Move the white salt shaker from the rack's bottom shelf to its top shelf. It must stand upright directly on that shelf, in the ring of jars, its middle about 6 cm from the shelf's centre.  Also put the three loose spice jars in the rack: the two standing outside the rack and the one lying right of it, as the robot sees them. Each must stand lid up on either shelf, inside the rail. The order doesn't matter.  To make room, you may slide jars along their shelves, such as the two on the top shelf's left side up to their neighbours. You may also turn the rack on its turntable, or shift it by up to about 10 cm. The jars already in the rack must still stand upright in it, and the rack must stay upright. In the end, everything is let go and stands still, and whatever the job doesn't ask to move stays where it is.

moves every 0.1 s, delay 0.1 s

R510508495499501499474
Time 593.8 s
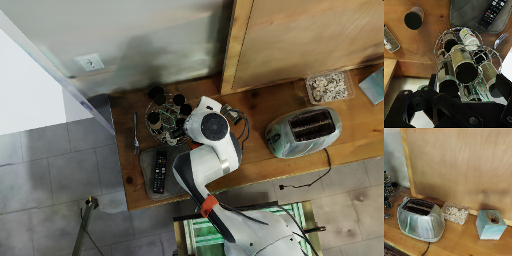C577 R497797319480595522408490461087e565725198

R520517490498501499474
R529527487497502499478
R536532486497501499488
R536530487498500499500
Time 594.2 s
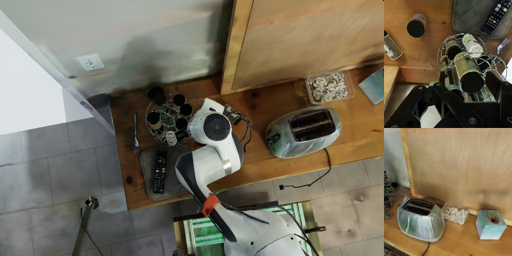C577 R502804316482597518407490464061e565725197

R535531492497502498500
R534534497496504496500
R531534501495505495500
R529537507494507493500
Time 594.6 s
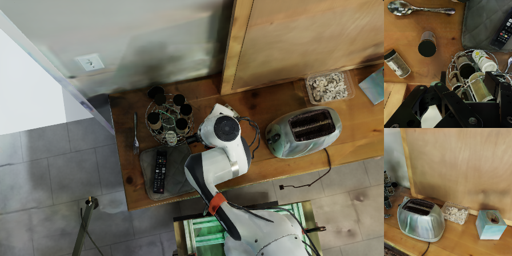C577 R511814313485598513406490467061e566725197

R527539511493509492500
R524539514493510492500
R516528512495508494500
R512524512496507495500
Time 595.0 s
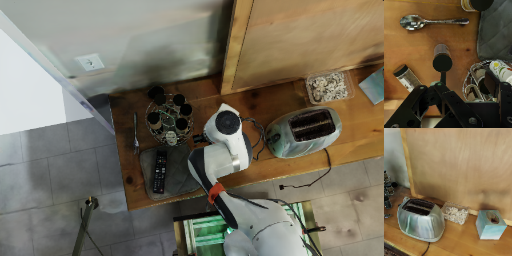C577 R518825315492599506403494475061e562723203

R510519511497506495500
R510517512498506495500
R510514512498506495500
R508512512498505496500
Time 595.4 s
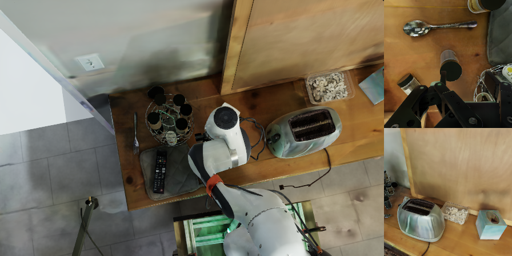C577 R520832316496600503402496480061e560721209

R506507512499504497500
R505506511500503497500
R505505511500503497500
R506505510500503497500
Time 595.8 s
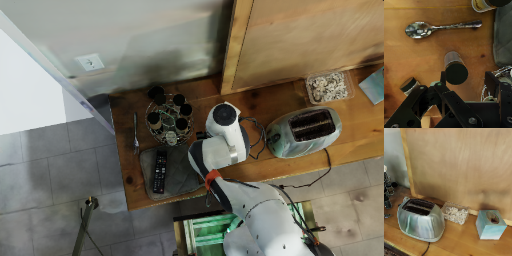C577 R522835317497600501402498482061e558720212

R506506510499503497500
R505505510500503498500
R504503510500503498500
R503500509
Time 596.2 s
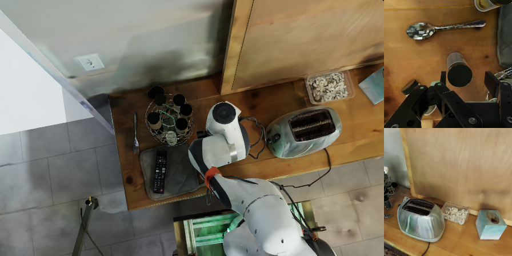C577 R523837318498600499401498484061e557720215

R502498508
R502497507
R502497507
R502498506
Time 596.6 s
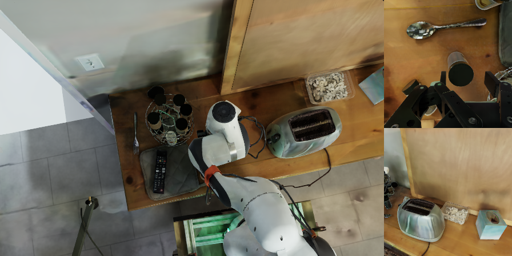C577 R523837318499600499401499485061e557720216

R502499504
R501500502
hold
hold
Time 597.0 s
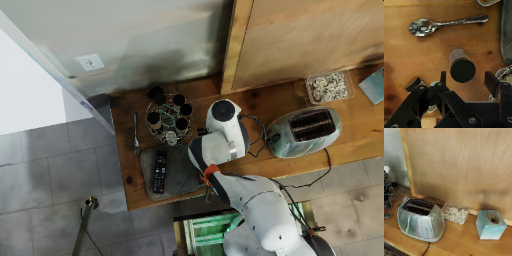C577 R523836320500600500401500486061e556720216

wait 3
R500505500
R500511500
R500516500
R500519500
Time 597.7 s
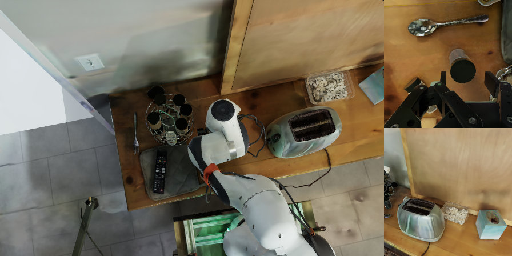C577 R523838320500600500401500485061e556719218

R501518499
R501516498
R502511498
R502507497
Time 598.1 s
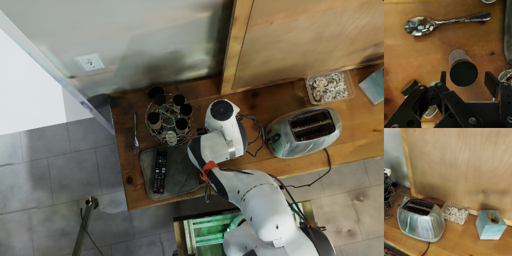C577 R523841321500600499401500485061e555719221

R502505497
R502504497
R502504497501500500460
R502504497501500500460
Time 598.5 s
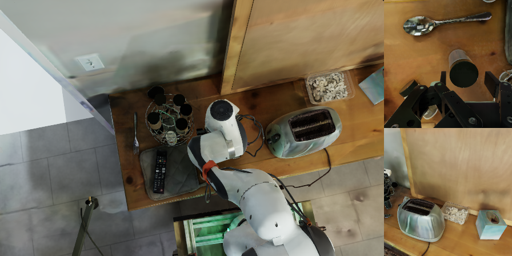C577 R523842321500600499401500485058e555719221

R502503497501500500460
R502501497501500500460
R502489498501500500460
R502477499501500500460
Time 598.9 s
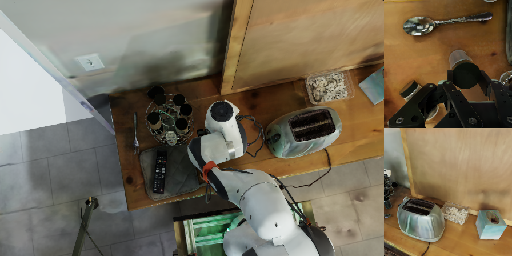C577 R523843320500600500401500485043e555719220

R500458510503500501460
R498441520505500502490
R494430533507500503490
R492427542508500503490
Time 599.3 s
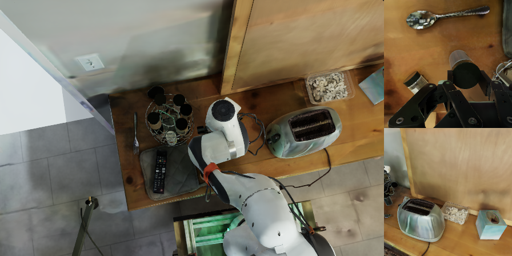C577 R522832325498600506401499486043e556719217

R487430547508500503490
R484434550508500503490
R477439550507500503490
R471442551506501503490
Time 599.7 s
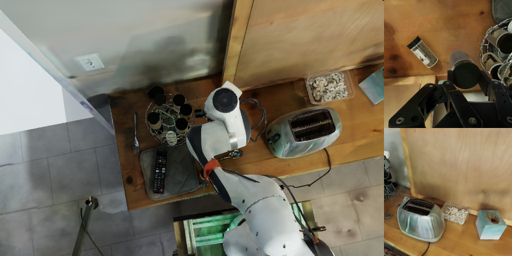C577 R519814337495598518401498486043e556720215

R462447550504501502490
R455450548503500501490
R447453545
R441456542500500500490
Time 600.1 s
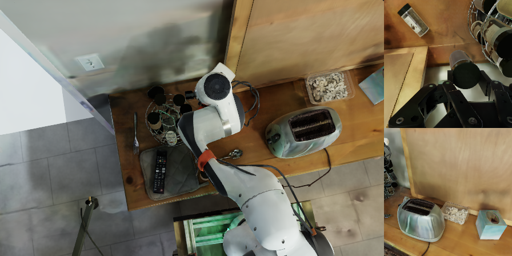C577 R509799350493596527401497487043e554719221

R442464533495500499490
R445473524491501498490
R452480518489501498490
R463485515490501498490
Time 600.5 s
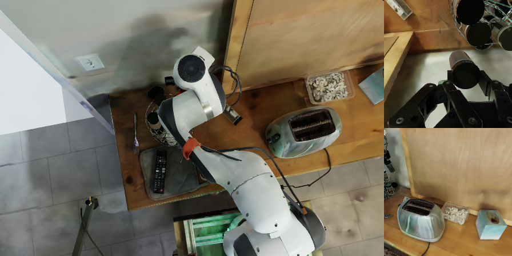C577 R492788358495597525401498487043e550720234

R471493507487500498490
R477499500485500497490
R480502496485500497490
R481502496486500497490
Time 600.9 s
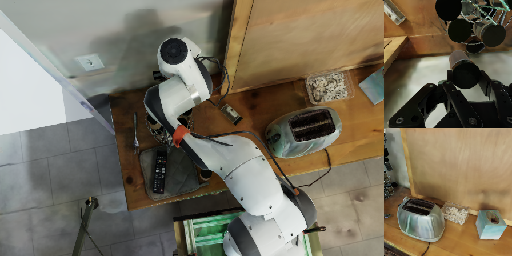C577 R485788358497599514401499488043e547721244

R484500497489500498490
R488501498491500499490
R491502498493500499490
R493503497493500499490
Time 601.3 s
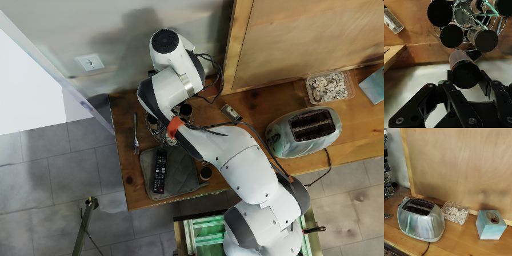C577 R483790357499600507401500489043e545723250

R493504495493500499490
R493504495493500499490
R493502496494500500490
R493499497495500500490
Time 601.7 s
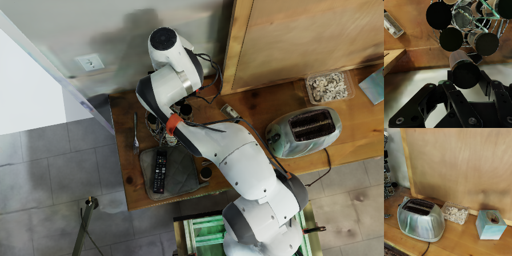C577 R483793357500600504401500489043e545724252

R493497497496500500490
R493495497497500500490
R494495497497499500490
R494495497497499500490
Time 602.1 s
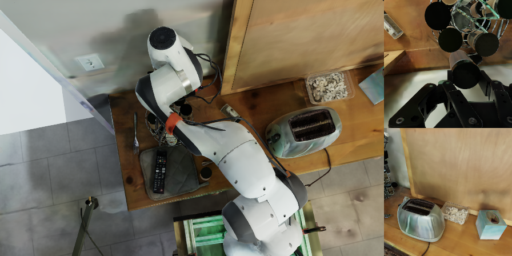C577 R482793357500600503401501490043e545724252

R495496498497499500490
R496498500
hold
hold
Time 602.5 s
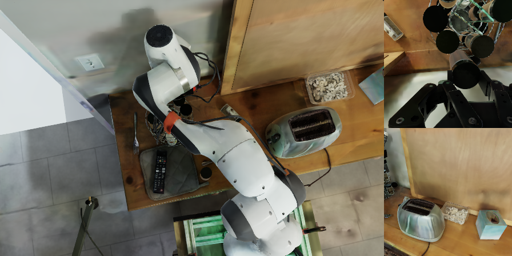C577 R481792356501600501401501489043e544724254

hold
hold
R501499498
R501499498
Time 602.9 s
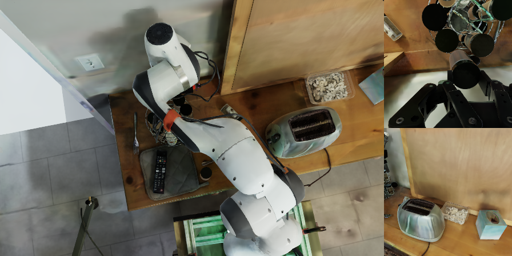C577 R481792356500600500401500489043e544725255

R501499498
R501499498
R502499498
R502499498
R502499498
R502499498
R502500498
R502501499
R501502499
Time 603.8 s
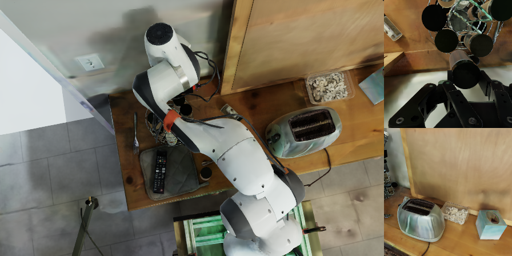C577 R481792356500600500401500489043e544725254

R501502499
R501502499
R501502499
hold
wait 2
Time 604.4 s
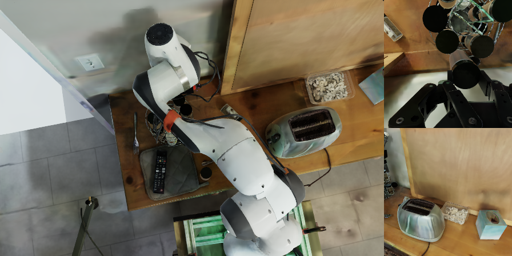C577 R481792356501600499401500489043e544725254

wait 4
R499501498
R499501495
R499501494
R499501493500500501490
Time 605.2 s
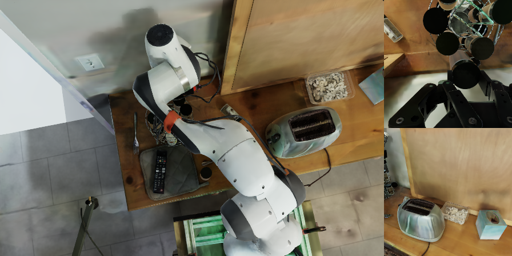C577 R481792355501600499401500489043e544724253

R498501492
R498501493
R498501492
R498502491
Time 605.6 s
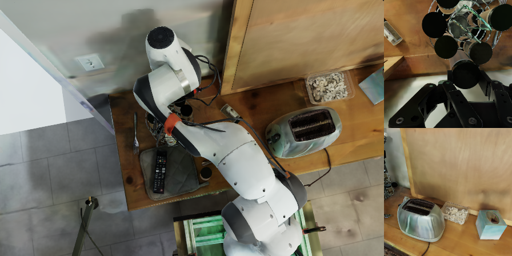C577 R481792353500600499401500489043e544724252

R498502491
R498505493
R497507494
R497507496
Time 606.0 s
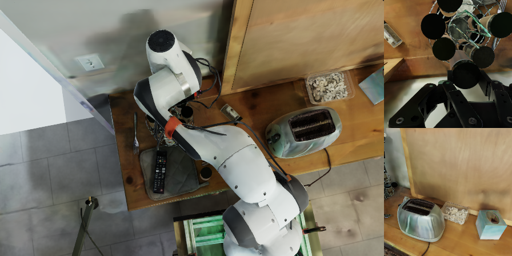C577 R481793351500600499401500489043e545723250

R497508498
R497509499
R497507500
R497508500
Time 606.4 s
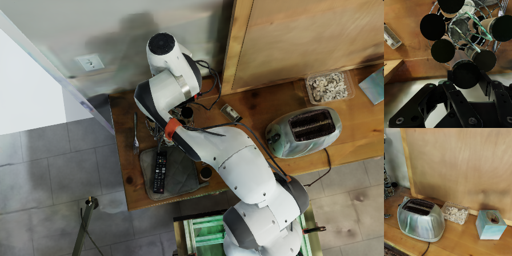C577 R481795350500600498401500489043e545723249

R497508500
R497506500
R497507500
R497508501
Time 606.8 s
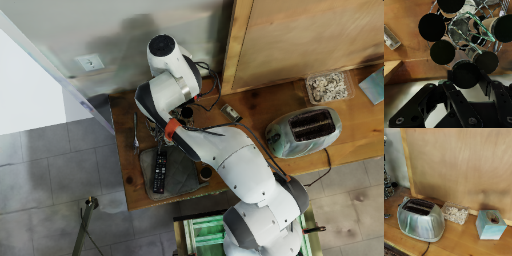C577 R481798350500600498401500489043e545723249

R497506501
R497507501
R497508502
R497507502
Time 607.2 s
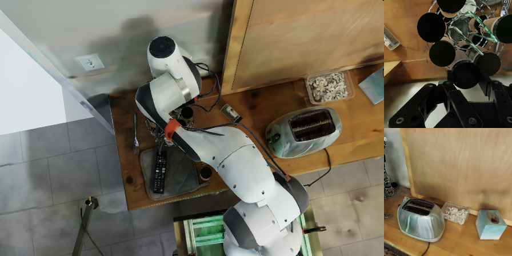C577 R481800350500600498401500489043e545723249

R498508502
R499508502
R500507502
R500508503
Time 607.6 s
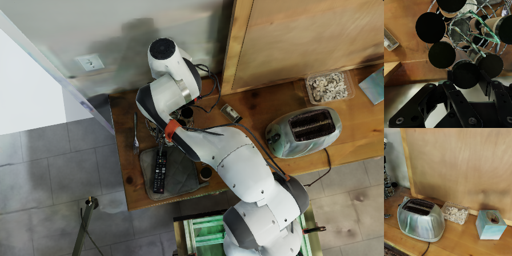C577 R482802350500600498401500489043e545723249

R499509503
R499508503
R498506502
R498503502
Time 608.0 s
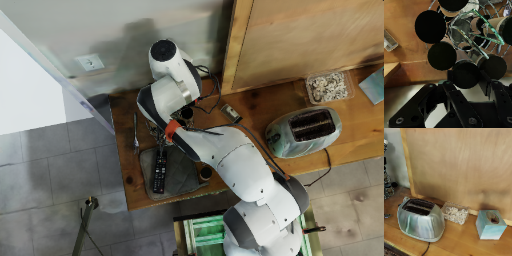C577 R482804350500600499401500489043e545723249

R498502502
R498501502
R498501502
R498501502
R499501502
R499501502
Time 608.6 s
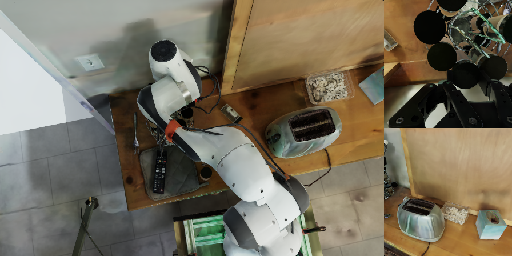C577 R482804350500600499401499489043e545723249

hold
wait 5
R499501501500500500514
R499501501500500500508
R500495501500500500508
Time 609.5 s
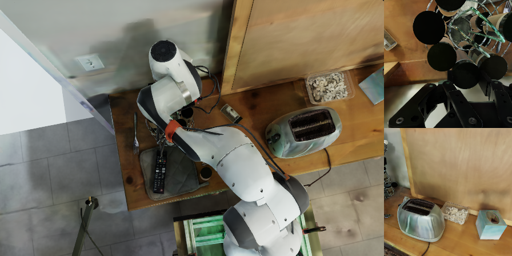C577 R481804350499600499401499489046e545723249

R500488501
R500475500501501500500
R500463499502501500500
R496461485507504496500
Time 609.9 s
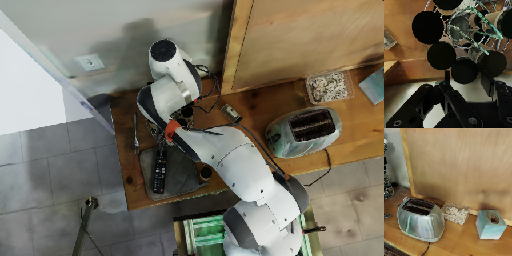C577 R481801351498600501401499489051e545722248

R493463470511506493500
R493471465511507492500
R492482455511508491500
R495490452511510490500
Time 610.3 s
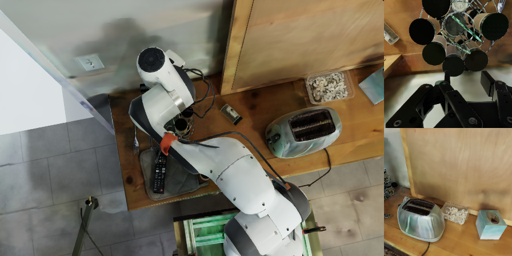C577 R476792345504599511400505491051e545721242

R496496450512510489500
R497501449513510490500
R498505449514510491500
R499507451515510492500
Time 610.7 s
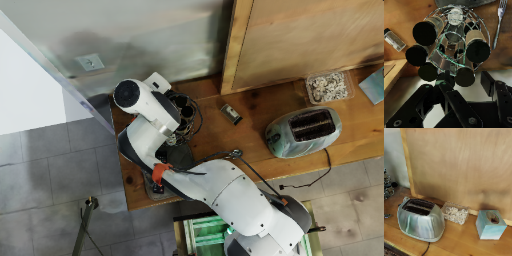C577 R471793333513597520401514498051e546720233

R501512454517509494500
R502517457519508496500
R504520459519507497500
R508525463519506499500
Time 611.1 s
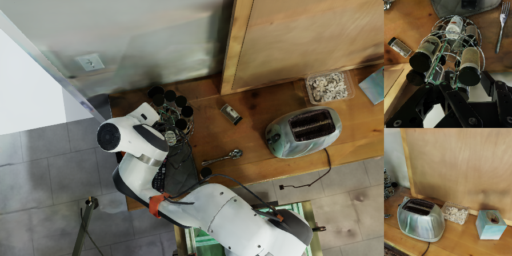C577 R468798319522592533402521507051e547720224

R510528466520504501500
R512530470520503502500
R514534475520502504500
R515535479519501505500
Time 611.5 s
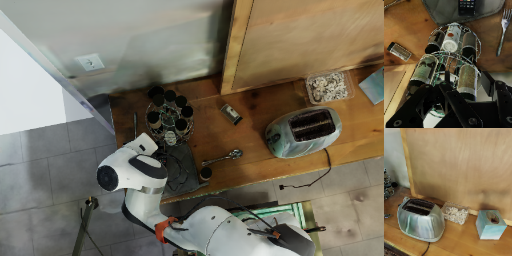C577 R467808309523585547403519512051e549720215

R516536483518501506500
R518537492516499507500
R518537500514498508500
R519536507512497509500
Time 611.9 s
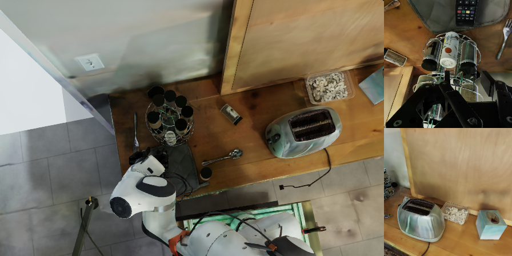C577 R469822303517578560402513512051e551721208

R516523508508499507500
R515517513505499506500
R512511516504499506500
R510509518504499506500
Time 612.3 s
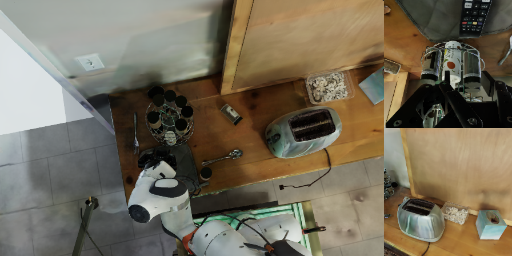C577 R474833306510575565401507508051e550722207

R510509516504499506500
R508508513503500505500
R505505510502500504500
R504502509502501503500
